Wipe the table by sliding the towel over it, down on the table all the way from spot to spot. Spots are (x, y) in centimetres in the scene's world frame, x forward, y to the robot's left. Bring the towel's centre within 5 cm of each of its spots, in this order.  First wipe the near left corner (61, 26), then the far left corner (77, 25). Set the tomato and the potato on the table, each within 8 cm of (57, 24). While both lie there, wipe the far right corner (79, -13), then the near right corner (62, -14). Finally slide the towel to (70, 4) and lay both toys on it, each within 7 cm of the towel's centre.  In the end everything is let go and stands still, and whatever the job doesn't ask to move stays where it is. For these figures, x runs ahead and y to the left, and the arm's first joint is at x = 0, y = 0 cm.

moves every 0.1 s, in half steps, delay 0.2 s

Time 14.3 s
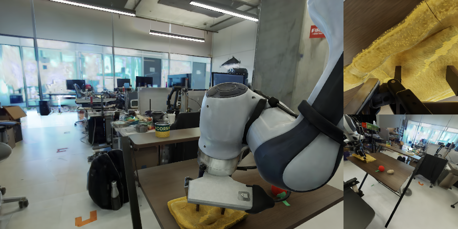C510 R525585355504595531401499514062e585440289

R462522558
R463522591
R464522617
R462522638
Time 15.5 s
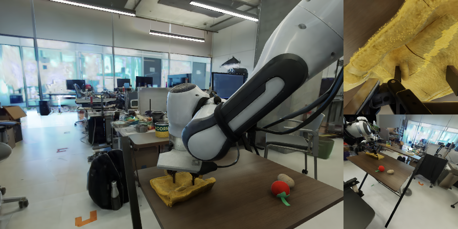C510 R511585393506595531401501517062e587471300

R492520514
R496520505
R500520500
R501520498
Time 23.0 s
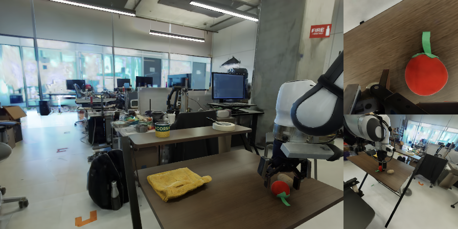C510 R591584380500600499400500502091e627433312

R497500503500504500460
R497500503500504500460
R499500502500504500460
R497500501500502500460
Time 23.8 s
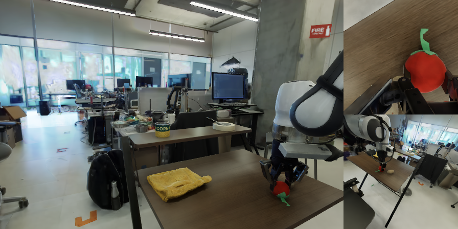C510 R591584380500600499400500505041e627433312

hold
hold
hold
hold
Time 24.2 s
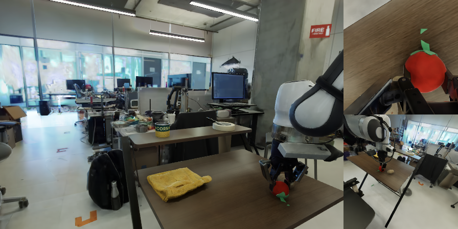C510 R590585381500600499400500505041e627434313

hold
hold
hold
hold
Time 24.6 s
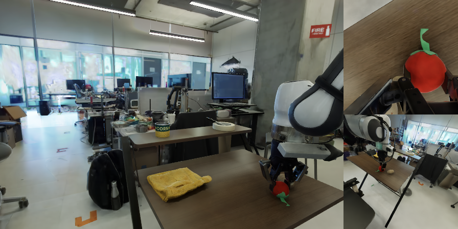C510 R590584380500600499400500505041e627433312

R501488498
R501476498
R497448497
R496422494500498500490
R470408479500492500490
R447404459500486500490
R412420430500480500490
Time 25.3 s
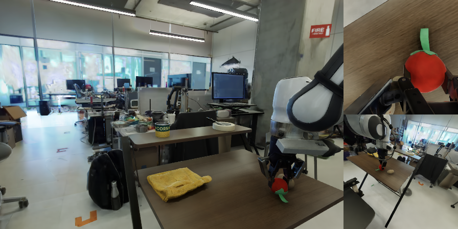C510 R588579382500600499400500504041e627431311

R388440410501476498490
R372462399501472498490
R365476396501472498490
R367484401501472496490
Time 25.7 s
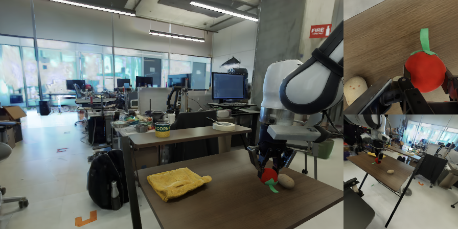C510 R571570373499600499400499494041e622425306

R371486407501472496490
R373488414501474496490
R372490423503474497490
R376500433503476497490
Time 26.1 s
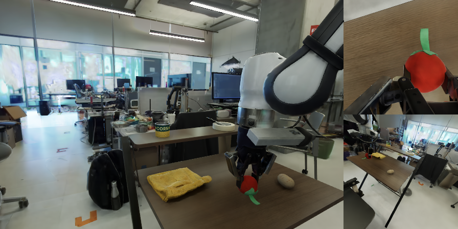C510 R549569358499600498402499479041e612425301

R380512439503476499490
R395534449503478499490
R408550461503480499490
R438568477501484498490
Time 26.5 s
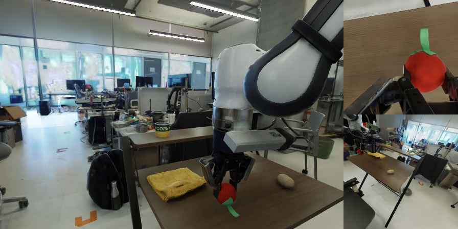C510 R531569346500600499405499467041e604427298

R458576492501488498490
R481572505503492499490
R490564513
R494546515
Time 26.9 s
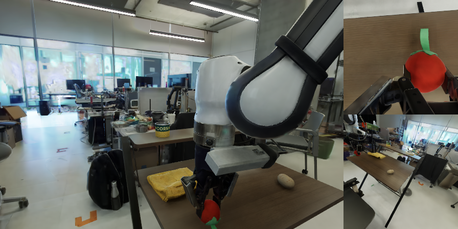C510 R523579341501600497408500462041e598434298

R492530514506498502490
R488516513506498502490
R489508511506496502490
R489504511506496502532
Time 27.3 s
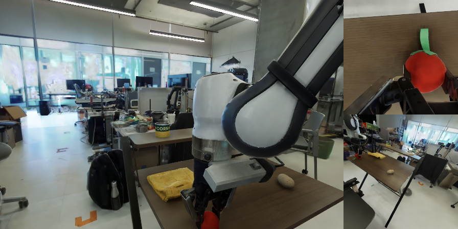C510 R523583342502600497408500462041e596438300

R492504510506496502532
R494504509506496502532
R495504507506496502524
R496504505504498501515
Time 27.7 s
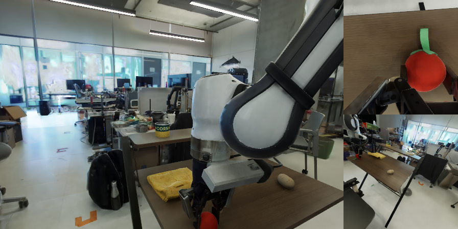C510 R523584343501600498408500461062e595439300

R497504503504498501506
hold
hold
hold
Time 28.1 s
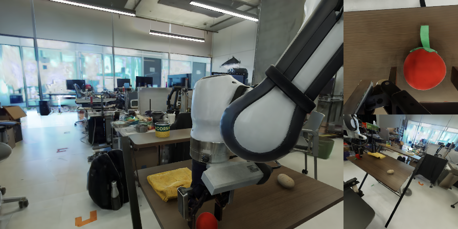C510 R522584343501600500408500460073e595439299

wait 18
R501484498
R501470498
R506442502
R511414504
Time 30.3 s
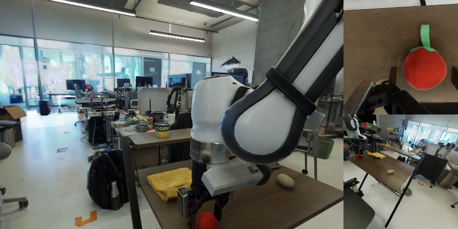C510 R522584343500600500408500460073e595438299

R546404521498504499518
R579404534496508499518
R623424554494512498515
R651446565493512497506
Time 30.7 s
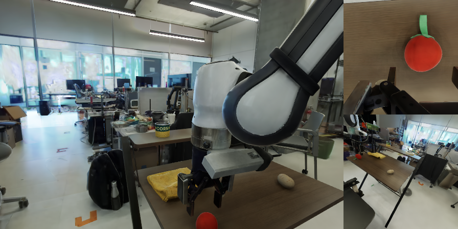C510 R524574348499600502407500462085e599433298

R664466570493514497500
R665480573494514498500
R660486573494514498500
R652490576496512500500
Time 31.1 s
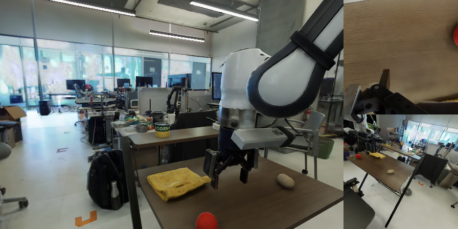C510 R547568361500600501405501470090e610426301

R647490579497512503500
R644490582499512504500
R643490583499514504500
R641490585499514502500
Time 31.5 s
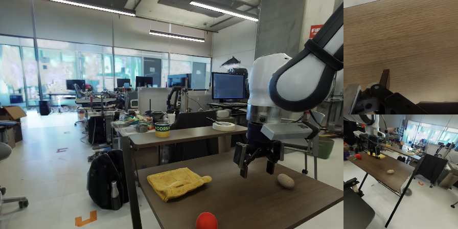C510 R571569374501600499403501477090e621424304

R628494579499512502500
R612500580499510502500
R590512571499508504500
R572526563497508503500
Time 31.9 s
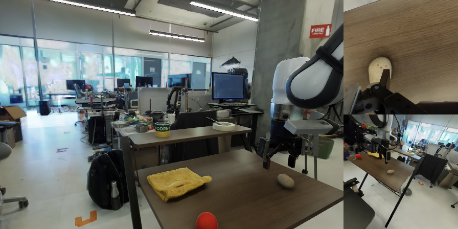C510 R595568386501600500401501484090e629425307

R547542549497504503500
R528552537
R507546526
R494536521
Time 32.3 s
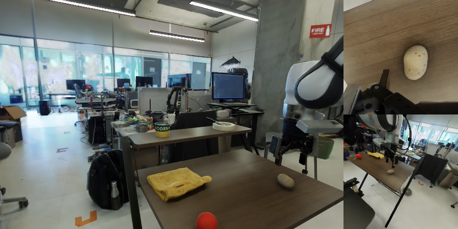C510 R607572392501600500401501488090e634428310

R487522521
R487512521
R488508519
R489506517
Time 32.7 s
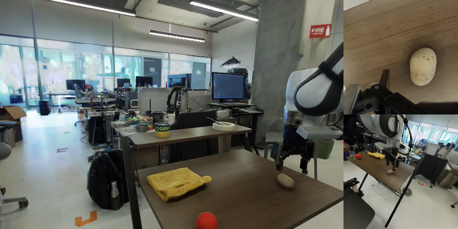C510 R607575393501600499401501488090e634430312

R490506515
R490508513
R493506508
R496504505
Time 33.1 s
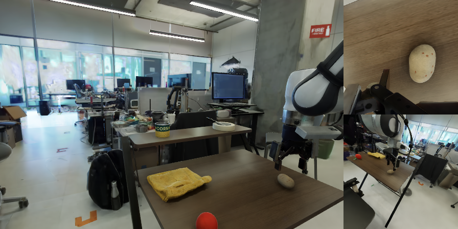C510 R606575394500600499401500487090e634431313

R500502500
hold
R503498497
R503496497
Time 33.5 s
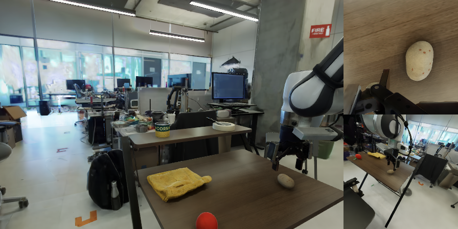C510 R605576395500600500401499487090e633433313

R503496497
R501496496
R501496496
R501496496
R501496496
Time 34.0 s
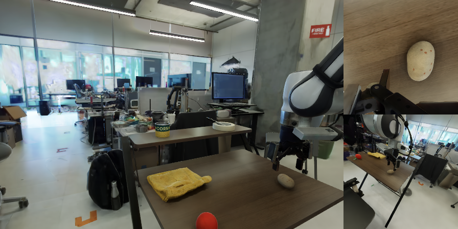C510 R606576395500600499401500487090e633433313

R501496498
R501496498
R501496498
R501496498
R501496498
R501496498
R501496498
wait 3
R500502496
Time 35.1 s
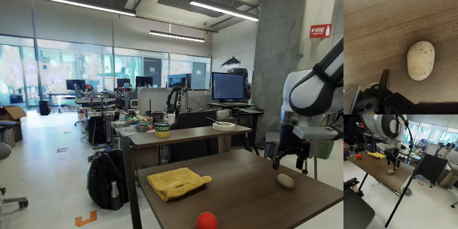C510 R606576395500600499401500487090e633432313

R500502496
R500516496500510500500
R499532497500518500500
R498548499500524500500
R497562503502528501500
R494562509503522499500
R492558514504516500500
